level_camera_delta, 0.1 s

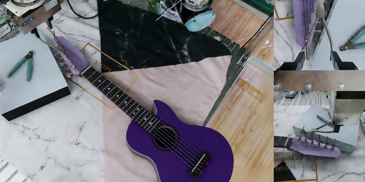R -277 615 541, -2 100 4, -64 2 -76, 48. Camera 758, 5 88 47, 100 -6 0

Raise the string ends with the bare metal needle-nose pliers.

R483508487499496499477
